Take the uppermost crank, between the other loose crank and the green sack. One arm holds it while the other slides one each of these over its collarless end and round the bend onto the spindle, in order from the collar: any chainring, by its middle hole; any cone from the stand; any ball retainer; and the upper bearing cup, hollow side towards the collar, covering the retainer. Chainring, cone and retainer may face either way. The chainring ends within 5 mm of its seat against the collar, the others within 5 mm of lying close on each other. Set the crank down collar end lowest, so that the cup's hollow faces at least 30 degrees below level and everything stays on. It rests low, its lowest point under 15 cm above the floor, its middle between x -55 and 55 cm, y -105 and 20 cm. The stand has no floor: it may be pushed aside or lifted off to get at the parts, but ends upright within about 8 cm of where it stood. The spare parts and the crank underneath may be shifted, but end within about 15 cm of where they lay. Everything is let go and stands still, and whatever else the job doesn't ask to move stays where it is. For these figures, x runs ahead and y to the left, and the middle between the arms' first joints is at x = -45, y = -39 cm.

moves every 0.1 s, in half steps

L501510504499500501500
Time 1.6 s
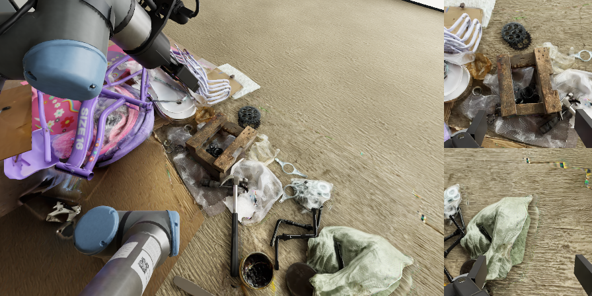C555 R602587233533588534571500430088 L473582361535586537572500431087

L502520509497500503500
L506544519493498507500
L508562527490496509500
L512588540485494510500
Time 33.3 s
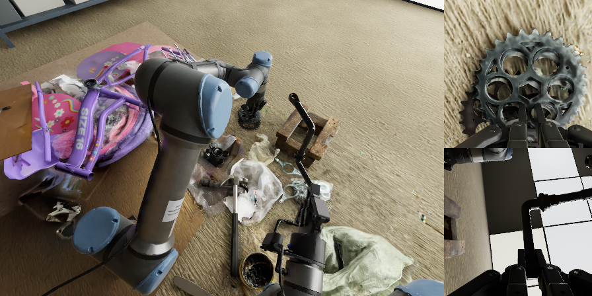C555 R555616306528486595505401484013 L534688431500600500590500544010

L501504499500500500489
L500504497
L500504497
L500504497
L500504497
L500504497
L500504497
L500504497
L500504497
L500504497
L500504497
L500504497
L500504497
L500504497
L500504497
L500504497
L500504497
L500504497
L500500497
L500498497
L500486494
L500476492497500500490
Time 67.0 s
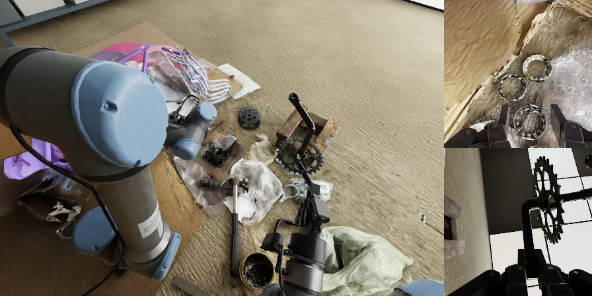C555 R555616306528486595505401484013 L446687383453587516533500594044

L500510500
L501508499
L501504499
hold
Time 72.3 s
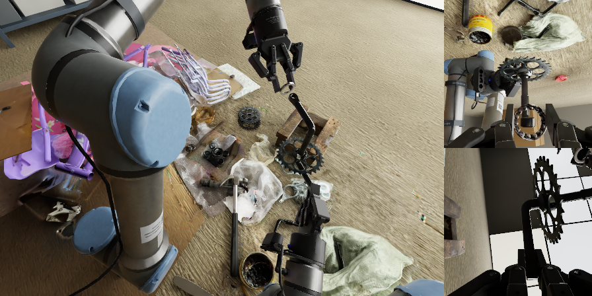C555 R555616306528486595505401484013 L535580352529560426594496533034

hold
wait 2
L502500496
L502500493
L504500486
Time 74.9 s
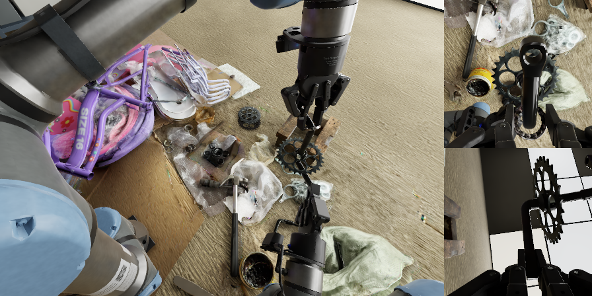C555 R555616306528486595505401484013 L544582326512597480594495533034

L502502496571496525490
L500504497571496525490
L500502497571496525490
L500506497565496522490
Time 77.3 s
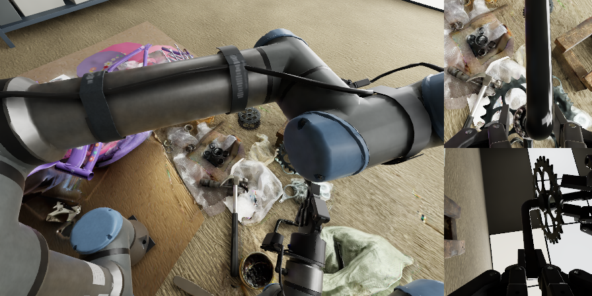C555 R555616306528486595505401484013 L545601325488588545594495533044

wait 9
L500496500
L499492501
L499472501
L497456503
L494424503
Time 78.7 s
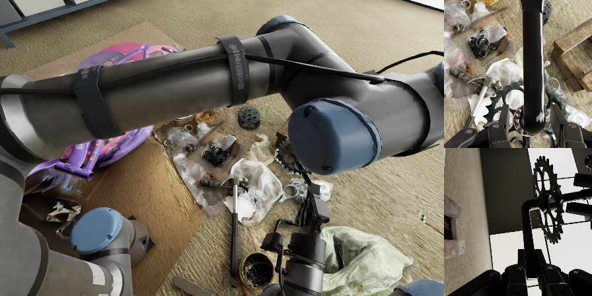C555 R555616306528486595505401484013 L545595325488588545594496533044

L493406504
L481396514495500497500
L472404525489500497500
L449428542476500494500
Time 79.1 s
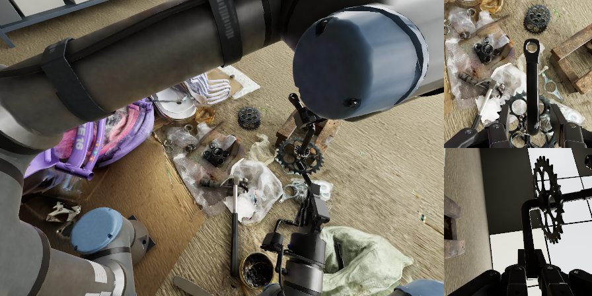C555 R555616306528486595505401484013 L542578328489591541594496534044

L437444553471502494500
L418474573461502489500
L409488581455504489500
L407516583457506490500
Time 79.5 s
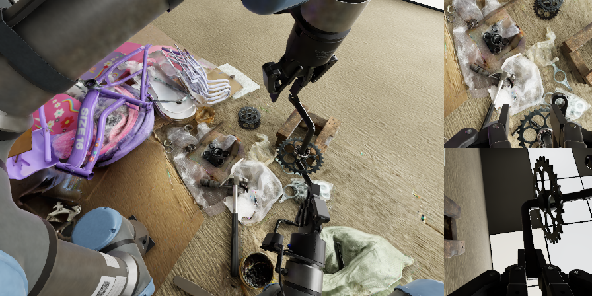C555 R555616306528486595505401484013 L527573341495598517595499532044

L415530576461510492500
L427562565471514494516
L436582557476518494516
L448614544487524498516
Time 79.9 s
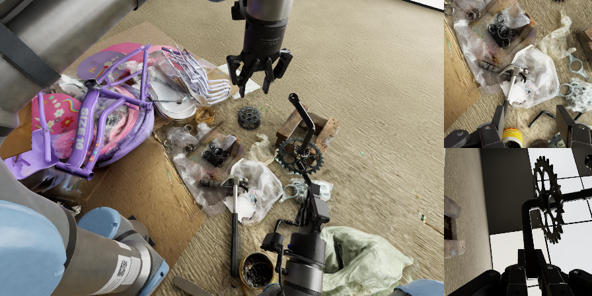C555 R555616306528486595505401484013 L514585353500600499597501523057

L455628540492526500500
L460640536494528500500
L460640536494528500500
L460640533496530498500
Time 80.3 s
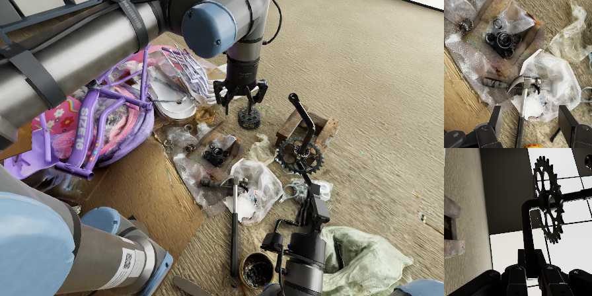C555 R555616306528486595505401484013 L507611360499600495600501505060

L460640533497530500500
L460640536494530500500
L460642536494528500500
L460642536494528500500
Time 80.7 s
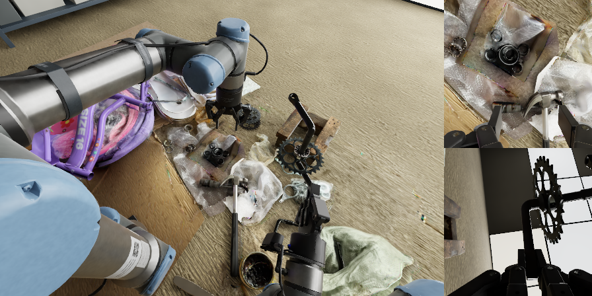C555 R555616306528486595505401484013 L500636366498600493599501486060

L461642535494528500500
L466632531496526501500
L469626528497522500500
L478600517497516500500
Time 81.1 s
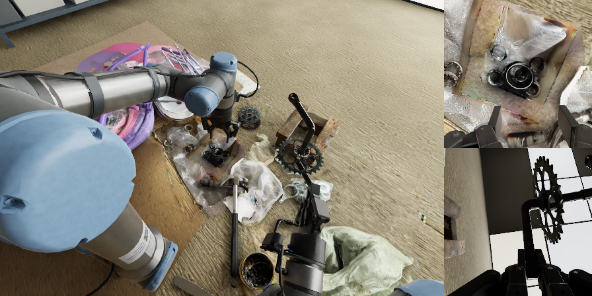C555 R555616306528486595505401484013 L494660372497600491596500471060

L482582513497510500500
L491550505
L494534503
L497512500
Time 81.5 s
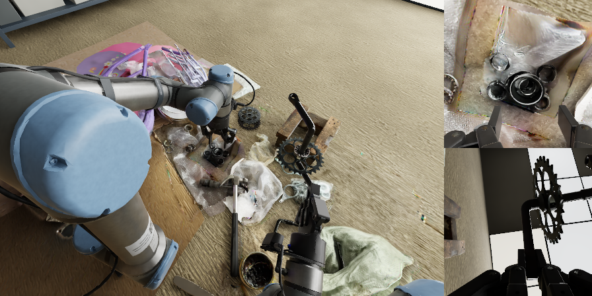C555 R555616306528486595505401484013 L492669373497599490595500468060

L497506500
hold
hold
L499506499491500502500
L499510499481500506500
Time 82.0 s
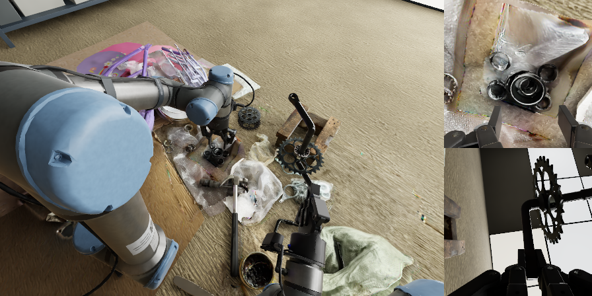C555 R555616306528486595505401484013 L492670373495599487595500468060

L499522496461500513500
L497528494447500518500
L497536494438500521500
L497534494438500521500
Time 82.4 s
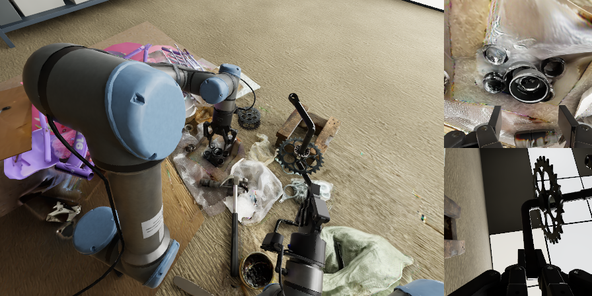C555 R555616306528486595505401484013 L492675372485588456595500468060

L499534496454500514500
L500530497468500510500
L501528499487500504500
L501524501
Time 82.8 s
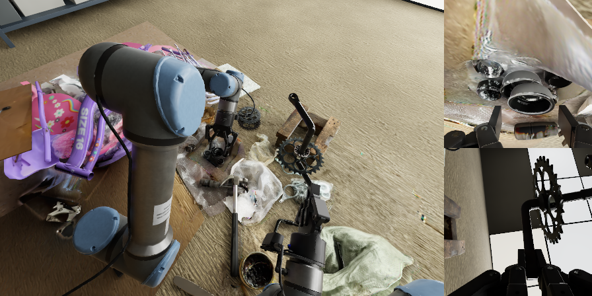C555 R555616306528486595505401484013 L491681371480577440595500468060

L500518500
L499512499
L499506499
hold
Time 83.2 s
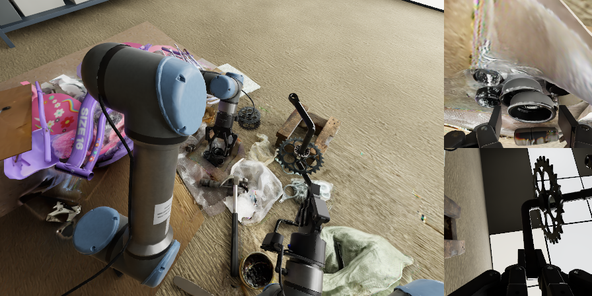C555 R555616306528486595505401484013 L491683371480578440595500468060

L500502500500500500460
L500502500500500500460
L500502500500500500460
L500500500500500500460
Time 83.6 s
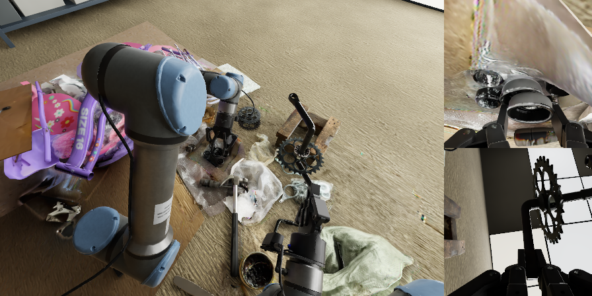C555 R555616306528486595505401484013 L491683371480578440595500468047

L500500500500500500460
L500500500500500500460
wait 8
L500496500
L500492500
L500474500
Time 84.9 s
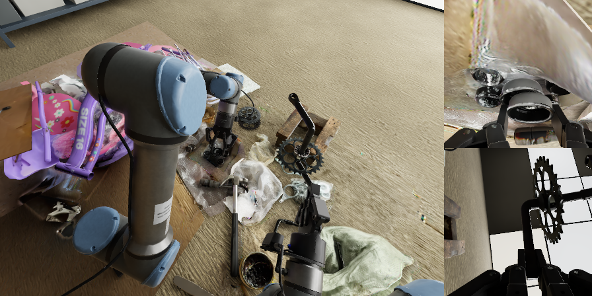C555 R555616306528486595505401484013 L491682371479577440595500468047

L501458501
L505426503504498499490
L508406503507496499490
L520378504516490499490
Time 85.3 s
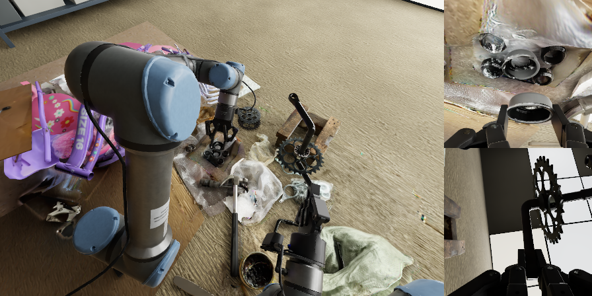C555 R555616306528486595505401484013 L492669371481579442595501469047

L528368502521486500490
L538356501530480500490
L544354501535476501490
L549352501540472499490
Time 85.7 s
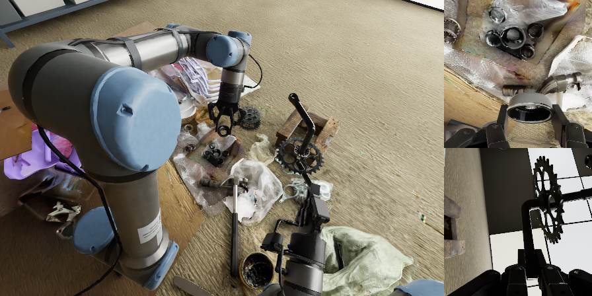C555 R555616306528486595505401484013 L499644372487588455598506483047

L549352501540472499490
L549352501540472499490
L549352501540474499490
L549352501541474498490
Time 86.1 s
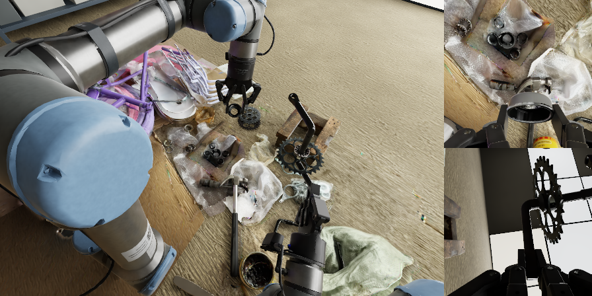C555 R555616306528486595505401484013 L508617372493597477600507502047

L548352503541474498490
L547350501540472499490
L547350501540472499490
L547364493544474501490
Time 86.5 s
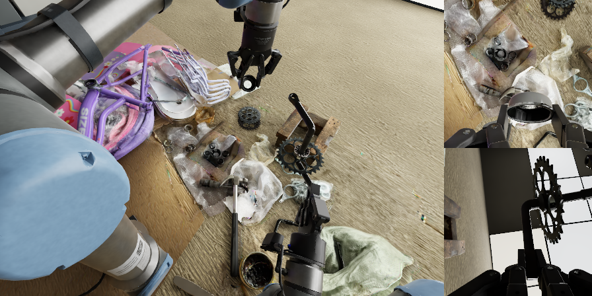C555 R555616306528486595505401484013 L516591373495600501598504521047

L548380484548478503490
L549408467556484506490
L548426457562486509490
L546456440570492515490
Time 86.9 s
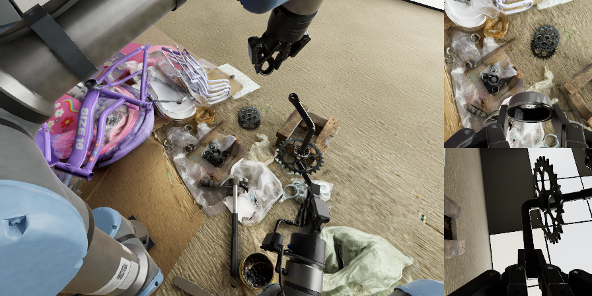C555 R555616306528486595505401484013 L525575367488593536595499532047

L546474432573494518490
L542490430568498517490
L538494437561498515490
L528508453546498513490
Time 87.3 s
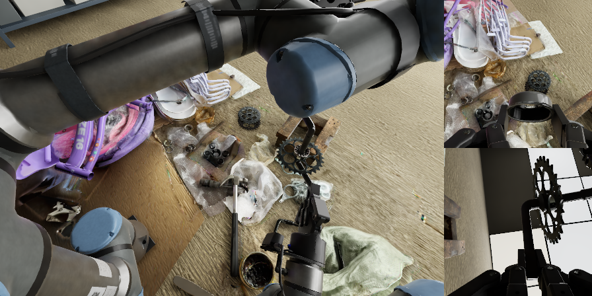C555 R555616306528486595505401484013 L532573356478568570594496533047

L523518463535498509490
L512526481517498504490
L506526489508500500490
L501520499
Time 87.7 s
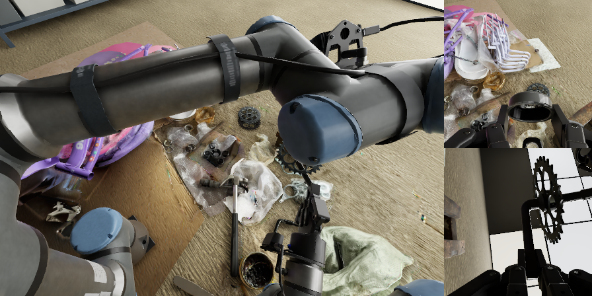C555 R555616306528486595505401484013 L534578352476559577594495533047

L501514499
hold
hold
hold
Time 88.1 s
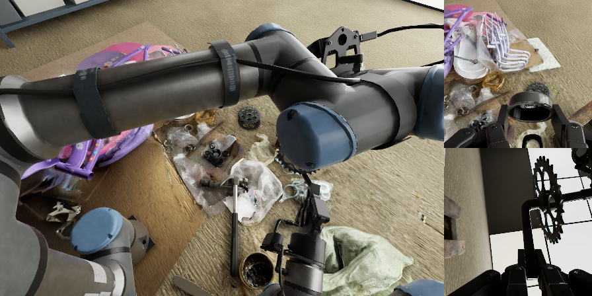C555 R555616306528486595505401484013 L534579352476559577594495533047

hold
L500500494
L502500490504500502490
L507500481507500502490
L510502475511500503490
L512506471507500502490
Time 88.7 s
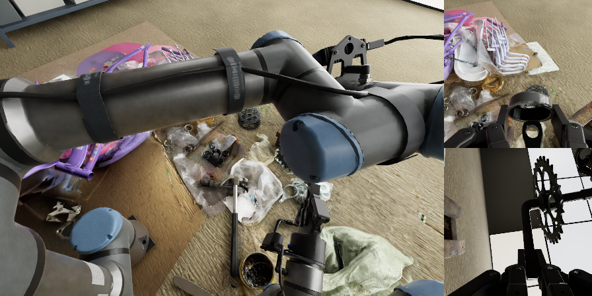C555 R555616306528486595505401484013 L536579349475555580594495533047

L510506472
L509504474
L510504475
L511504474
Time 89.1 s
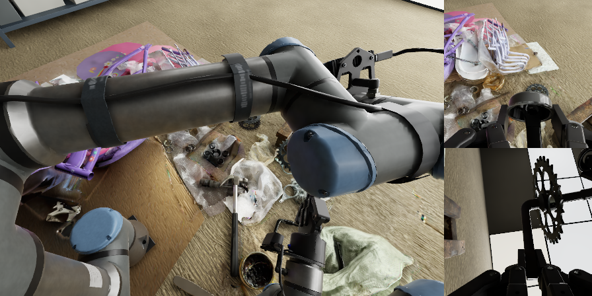C555 R555616306528486595505401484013 L537580344475554580594495533047

L511504474
L511504474497500500490
L510504475
L508506479
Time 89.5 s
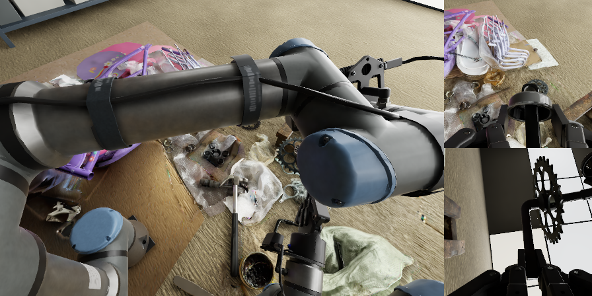C555 R555616306528486595505401484013 L539580339475555580594495533047

L508508482497500500490
L506508489
L505506490
L502502496
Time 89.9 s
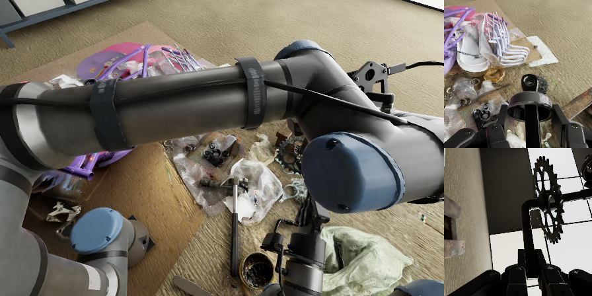C555 R555616306528486595505401484013 L540581337475556579594495533046

hold
L500502500499500499514
L500502500499500499511
L500502500499500499511
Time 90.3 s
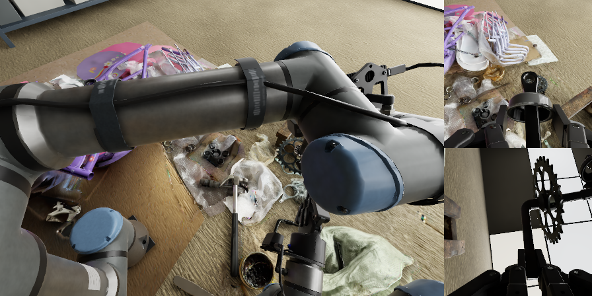C555 R555616306528486595505401484013 L540582337475556579594495533053

L499498501500498500509
hold
hold
hold
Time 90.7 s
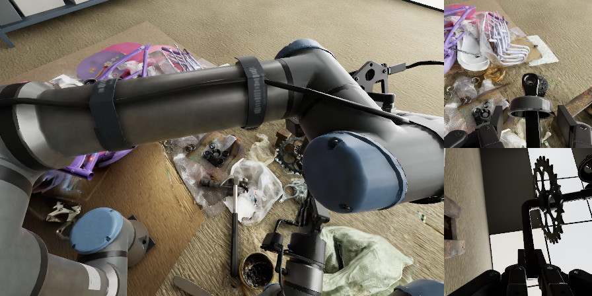C555 R555616306528486595505401484013 L540581337475556579594495534057

hold
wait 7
L501502501490502495500
L501502501481502493500
L500500503457502485500
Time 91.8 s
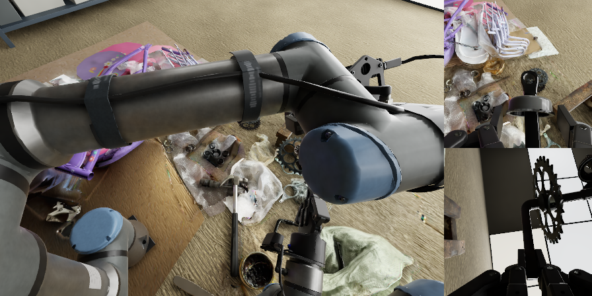C555 R555616306528486595505401484013 L540583337477564574594495533057

L499498501442502480500
L498498504424504472500
L499500501417506470500
L498498504413506468500
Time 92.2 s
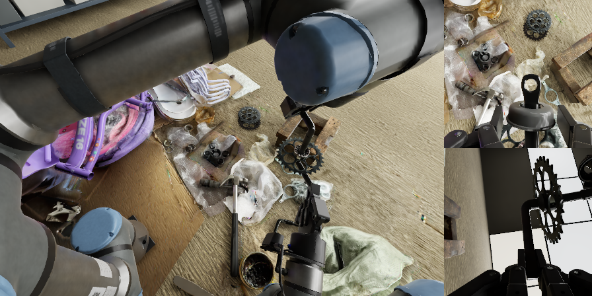C555 R555616306528486595505401484013 L540583338492593535594496533057

L499496501413504468500
L499496501413504468500
L499496501413504468500
L500496503420504470500
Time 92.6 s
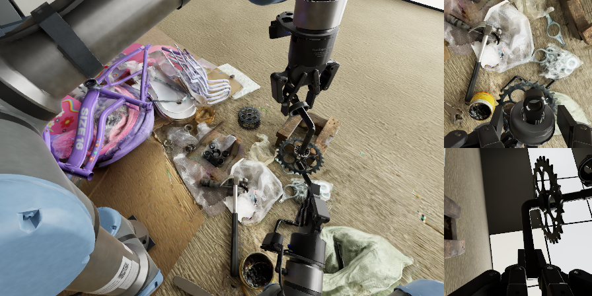C555 R555616306528486595505401484013 L539583338512597480594496534057

L501494504427504472500
L500496503447504480500
L500498503463502485500
L500500500485502495500
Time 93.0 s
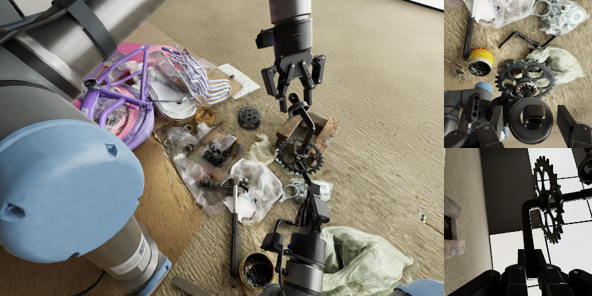C555 R555616306528486595505401484013 L539582338522583450594495534057

L501500501493500498500
hold
hold
hold
hold
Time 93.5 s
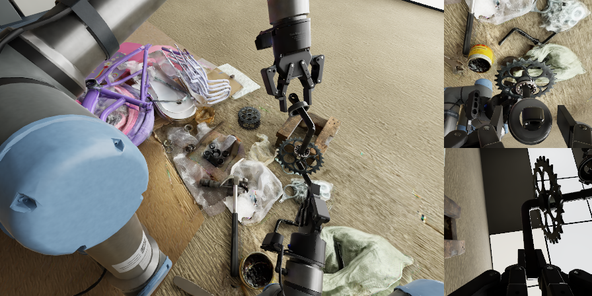C555 R555616306528486595505401484013 L539582338523583448594495534057

L500498500501500499460
L500500500501500499460
L500500500500500500460
L499500499500500500460
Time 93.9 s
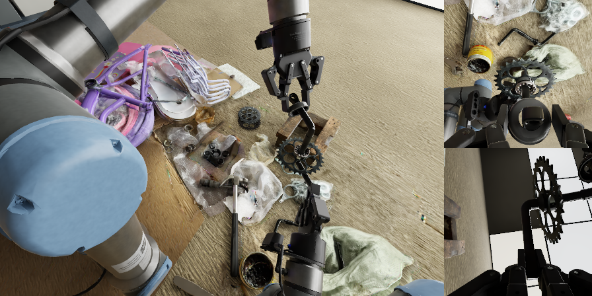C555 R555616306528486595505401484013 L539582338523583448594495534047

L499500499500500500460
L500500500500500500460
hold
hold
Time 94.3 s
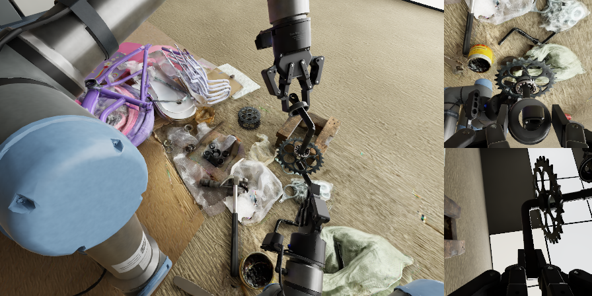C555 R555616306528486595505401484013 L539582338523583448594495534047

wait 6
L500500497
L502498496
L503494489499500499490
L505490485496500498490
L512492471490502495490
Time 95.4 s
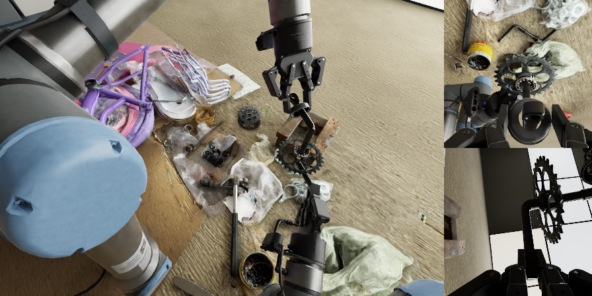C555 R555616306528486595505401484013 L540581336523581447594495534047

L514496461485502495490
L518502454482502492490
L515504454483500493490
L515504463499500499490
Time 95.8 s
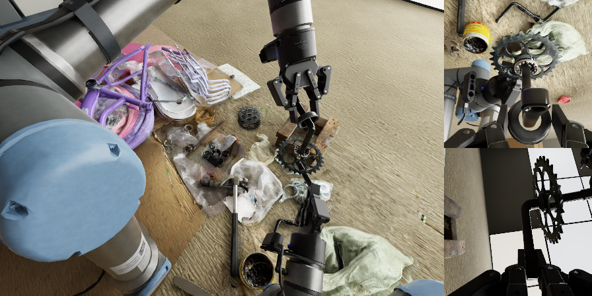C555 R555616306528486595505401484013 L543582329526575439594495534047

L509502471512500505490
L505502482538498512490
L502500487553498517490
L502500490565496522490
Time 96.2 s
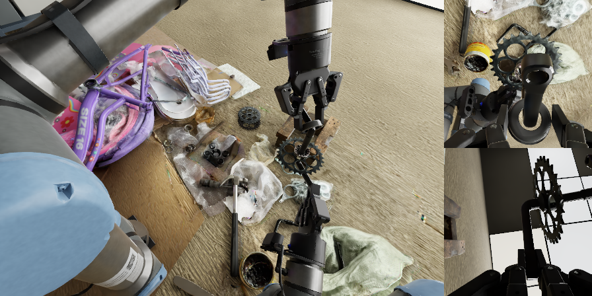C555 R555616306528486595505401484013 L544582326519589459594495533047

L502500493567496524490
L500502494568496525490
L502502496567496524490
L502502496568496522490
